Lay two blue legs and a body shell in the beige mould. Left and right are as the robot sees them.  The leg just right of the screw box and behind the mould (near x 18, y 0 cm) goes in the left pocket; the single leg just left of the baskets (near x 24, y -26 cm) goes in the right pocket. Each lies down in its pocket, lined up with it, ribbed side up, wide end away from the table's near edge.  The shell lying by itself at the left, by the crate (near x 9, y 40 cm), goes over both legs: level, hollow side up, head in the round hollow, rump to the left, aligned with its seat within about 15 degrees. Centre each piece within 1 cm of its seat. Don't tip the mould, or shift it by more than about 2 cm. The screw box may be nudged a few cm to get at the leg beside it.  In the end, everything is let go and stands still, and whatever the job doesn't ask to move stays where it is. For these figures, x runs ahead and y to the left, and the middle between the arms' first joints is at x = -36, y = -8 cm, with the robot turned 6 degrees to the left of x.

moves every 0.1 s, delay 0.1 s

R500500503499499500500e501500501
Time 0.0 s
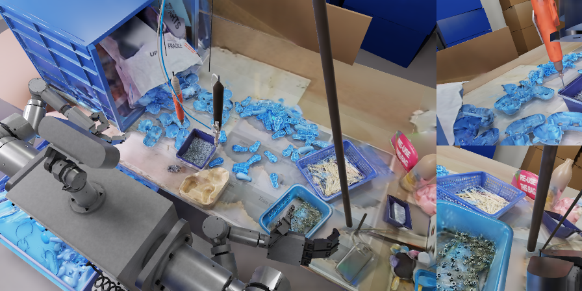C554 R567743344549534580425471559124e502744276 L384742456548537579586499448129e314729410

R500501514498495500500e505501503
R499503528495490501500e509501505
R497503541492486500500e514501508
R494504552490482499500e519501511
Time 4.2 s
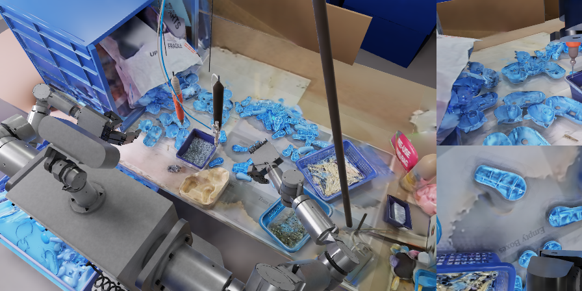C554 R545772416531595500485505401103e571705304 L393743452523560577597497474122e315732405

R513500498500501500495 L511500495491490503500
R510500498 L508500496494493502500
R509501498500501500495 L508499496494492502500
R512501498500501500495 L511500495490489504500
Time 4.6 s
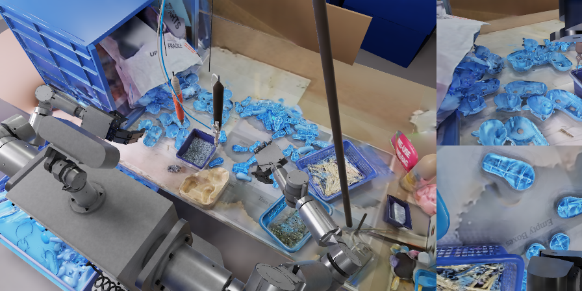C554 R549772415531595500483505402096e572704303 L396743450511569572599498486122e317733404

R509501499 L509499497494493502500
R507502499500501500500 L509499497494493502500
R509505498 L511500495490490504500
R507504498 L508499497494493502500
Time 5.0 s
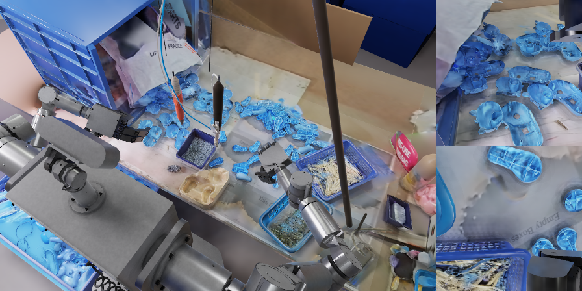C554 R553773415531595499482505402090e572705302 L400743448498578563600502500122e320735403

R505507499 L508499497495493502500
R506510499500501500500 L511500495491489503500
R504508499 L509499497494493502500
R503508499 L509499497494493502500
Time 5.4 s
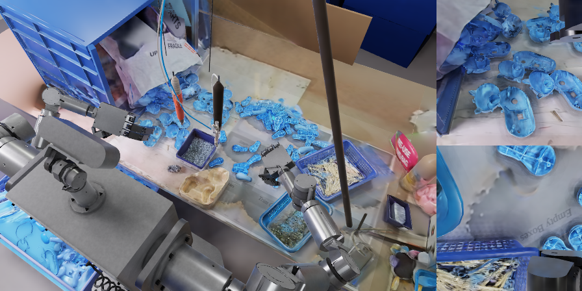C554 R556776414531595499481505402090e571708300 L404743447488584553599506512122e323736403

R505511499 L511500495490489503500
R503509499 L508499497494493502500
R502509500 L508499498495493503500
R505511500500501500500 L511500495491489504500
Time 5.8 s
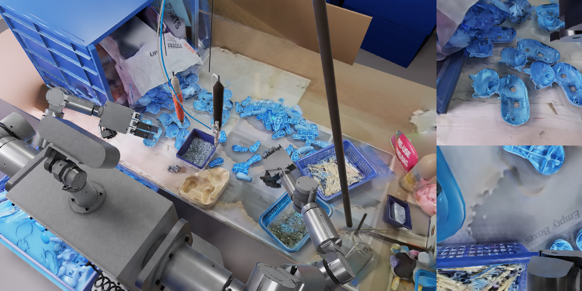C554 R557779414531595499481505402090e569711300 L407743445479589541597512523122e327736404

R503508499 L509499497494493502500
R502508499 L509499497494493502500
R505511499 L511500495491490503500
R503509499e497502503 L508499498494493502500
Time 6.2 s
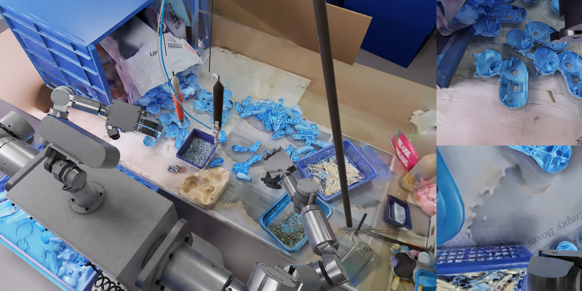C554 R559783414531595499480505402090e567714300 L411743443471592527592520534122e332736406

R501508499e497501503 L507499498494493502500
R501509499 L509500496493492503500
R502509499 L509500497494493503500
R501508500 L505500499497496501500
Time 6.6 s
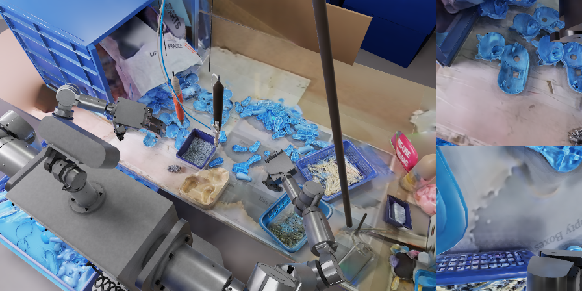C554 R560787413531595499480505402091e564716300 L415743442465593513587526542122e337736407

R500508500
R500508499
R501507499
R501506500
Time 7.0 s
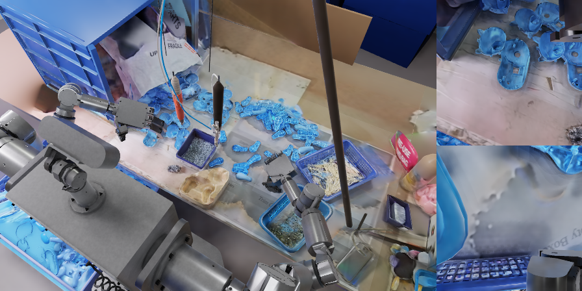C554 R561790413531595499480505402091e562718301 L416743441465593511586528543122e338736408

R500506500
R500505500
R500505500
R500505500
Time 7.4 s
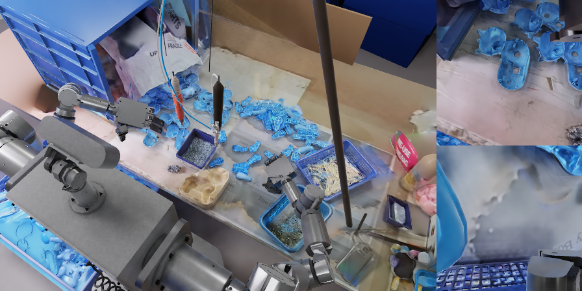C554 R561792413531595499480505402091e560719302 L416743441465593511586528543122e338736408

R500504499
R500503500
R500503500
R500502500
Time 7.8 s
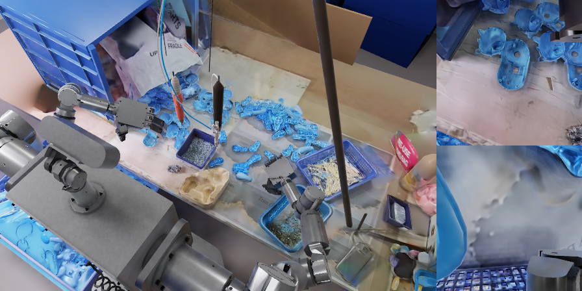C554 R561794413531595499480505402090e559720302 L416743441465593511586528543122e338736408

R500502500
R500503500
R500503499
R500503499
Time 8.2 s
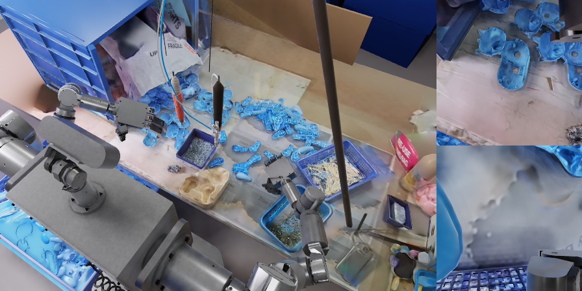C554 R561794414530595499480506402090e558720303 L416743441465593511586528543122e338736408

R500503500
R501503500
R500503499
R500503499
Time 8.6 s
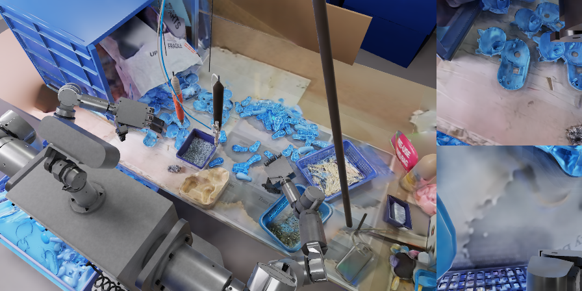C554 R561794414531595500480507402089e557720304 L416743441465593511586528543122e338736408

R500504499
R500504499
R500503499
R500503499
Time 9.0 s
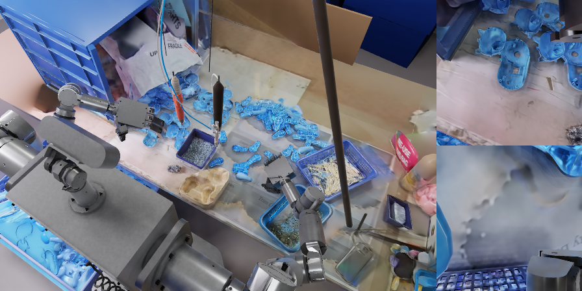C554 R561795415531595501480507402088e556721304 L416743441465593511586528543122e338736408

R501502498
R501502498
R501503498
R500503498
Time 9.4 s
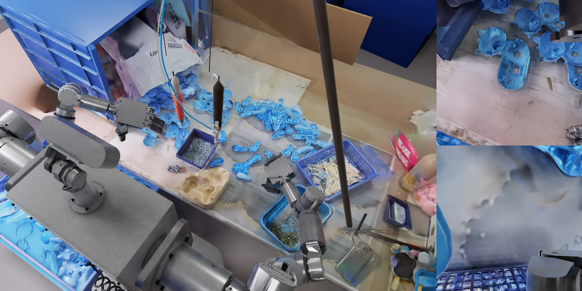C554 R561795415531595501480507402088e556721304 L416743441465593511586528543122e338736408

R500502498
R501502498
R501502498
R500503498
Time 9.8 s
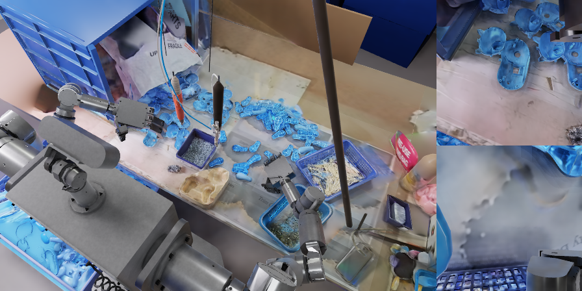C554 R561795415531595501480507402088e556721304 L416743441465593511586528543122e338736408

R500503499
R501502499
R501502498
R501502498
R501502498
R500503498
R500502498499501500469
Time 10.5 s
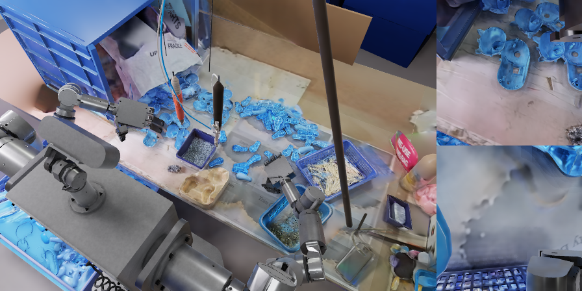C554 R561795415531595501480507402088e556721304 L416743441465593511586528543122e338736408

R501502498499501500469
R501503498499500500508
R501502499
R501502499
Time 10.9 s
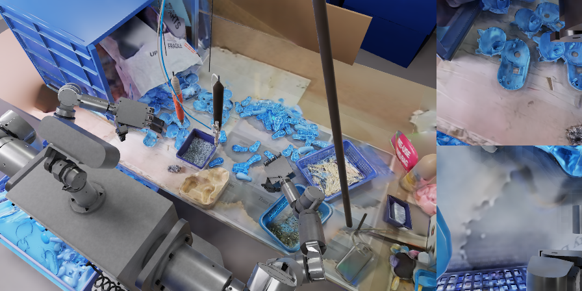C554 R560795415531595500480507402060e556721304 L416743441465593511586528543122e338736408

R500502498
R501502498
R501503498
R501502498
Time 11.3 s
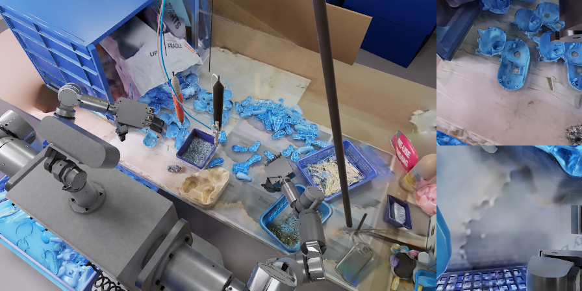C554 R560795415531595500480507402060e556720304 L416743441465593511586528543122e338736408

R501502498
R499497500
R496491502
R498494501
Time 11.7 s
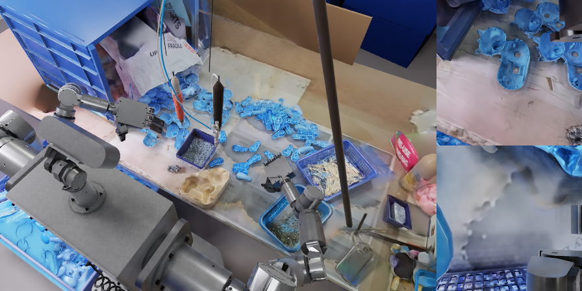C554 R560795414531595499480506402060e557720304 L416743441465593511586528543122e338736408

R499494501
R497489503
R498492502
R499493501
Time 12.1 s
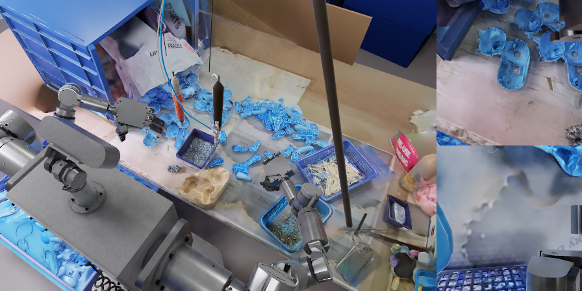C554 R559792415531595498480505402060e560719303 L416743441465593511586528543122e338736408

R496489502
R498492502
R497493501
R495490501
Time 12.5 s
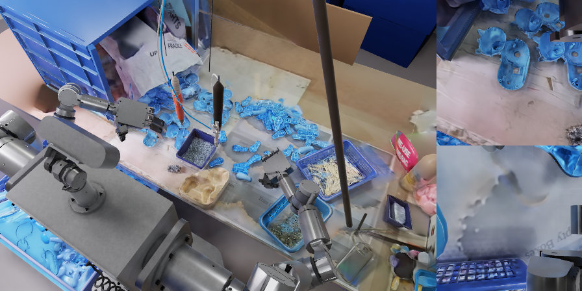C554 R557788415531595498480505402060e562717303 L416743441465593511586528543122e338736408

R493488500
R493488500
R497493499
R496493499
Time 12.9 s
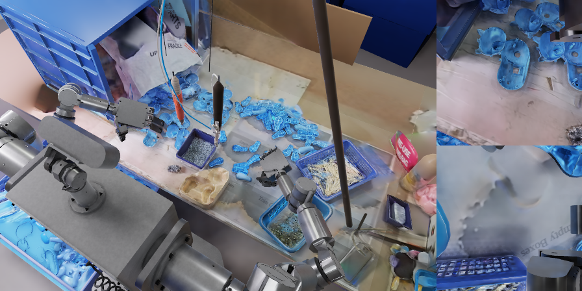C554 R555784415531595498480505402060e565714302 L416743441465593511586528543122e338736408

R494490499
R496493500
R497493500
R493490500
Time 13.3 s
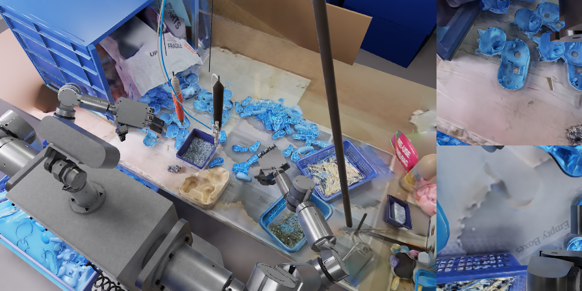C554 R553781415531595498480505402060e567712302 L416743441465593511586528543122e338736408

R496493500
R496493500
R494490499
R496493499
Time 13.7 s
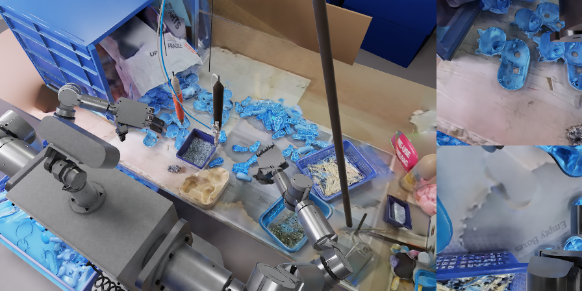C554 R550778415531595498479505402060e569710302 L416743441465593511586528543122e338736408

R500498500
hold
hold
hold
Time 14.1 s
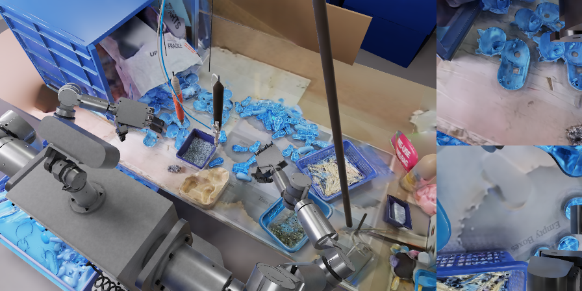C554 R549776415531595499480505402060e569710302 L416743441465593511586528543122e338736408

hold
R493502500e497505499
R475508499501499499500e490514499
R451514495501498499500e480525498
R431515493502498498500e471534497
R420512489503499499500e461540494
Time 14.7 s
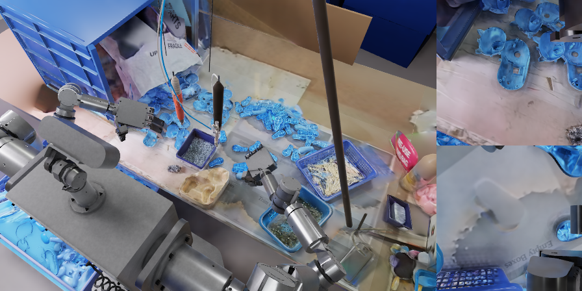C554 R537780413534594500481507402060e563717301 L416743441465593511586528543122e338736408

R417503484503501499500e453542490
R422495479502504501500e448540486
R431487476501506503500e444536483
R445482474499508503500e444530481
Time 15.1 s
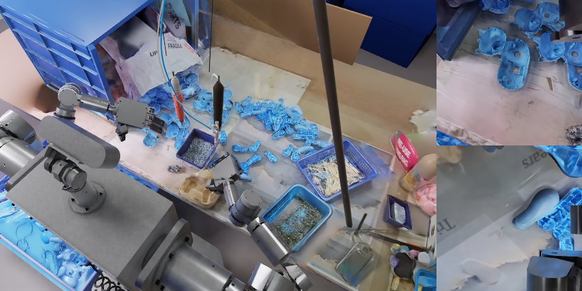C554 R504780405535594503478511403060e544733296 L416743441465593511586528543122e338736408

R460482474498510503500e447523482
R474484476497510504500e455515483
R484488480496508503500e465510487
R492494488497505502500e479505492
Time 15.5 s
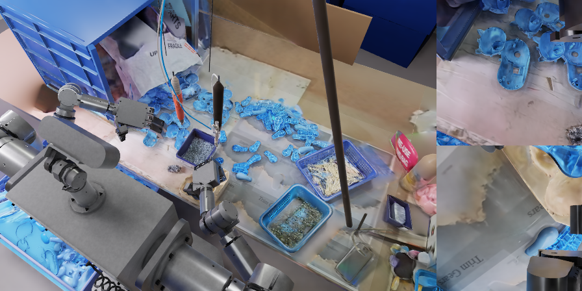C554 R489773395531595496466507406060e525742289 L416743441465593511586528543122e338736408

R497497495e492502497
hold
hold
hold
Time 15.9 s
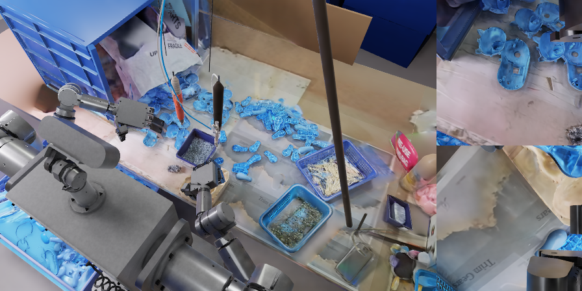C554 R488772393530595493463505407060e520743287 L416743441465593511586528543122e338736408

hold
R500506501
R500512502
R499509502e485503491
R500508502e480503488
R497512502
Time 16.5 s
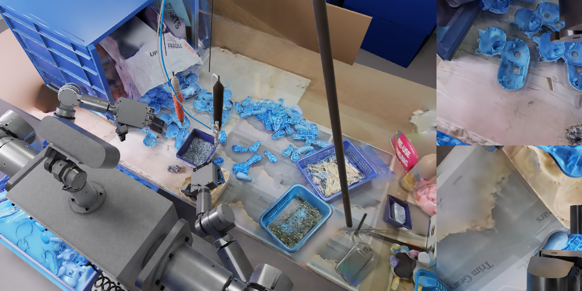C554 R488775394530595493463505407060e517743285 L416743441465593511586528543122e338736408

R499509501
R500508501
R500512502e485501493
R500508501e483501492
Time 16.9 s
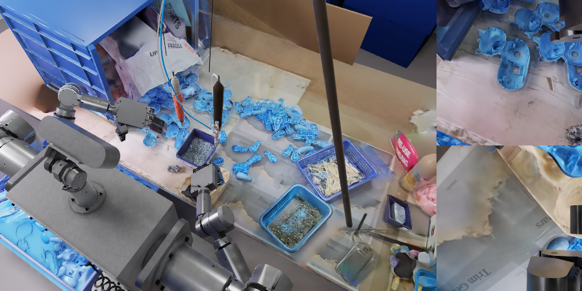C554 R488779395530595494463506407060e514744283 L416743441465593511586528543122e338736408

R498507501
R499510502
R500511501
R500509500
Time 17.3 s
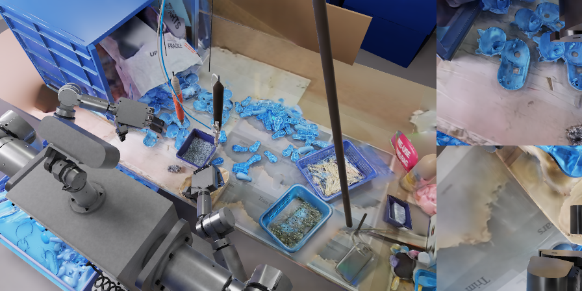C554 R487783395530595493463505407060e510744281 L416743441465593511586528543122e338736408

R499507500e491500496
R500507500e490500496
R499504500500501501528
R500501500500500500528
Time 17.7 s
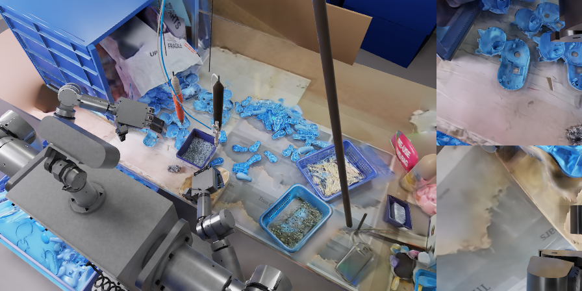C554 R487786395530595493463505407065e507744280 L416743441465593511586528543122e338736408

R500500500500500500511
hold
hold
hold
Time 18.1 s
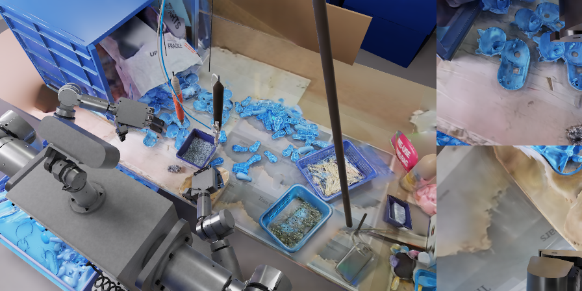C554 R487786395529595493463505407080e506744280 L416743441465593511586528543122e338736408

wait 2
R500494500
R500489500
R500487500
R500487500
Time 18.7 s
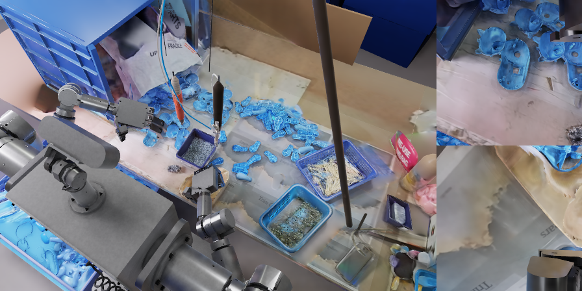C554 R488783395529595493462505408081e507744281 L416743441465593511586528543122e338736408

R501488499
R502488498
R502487498
R503487498e496500497
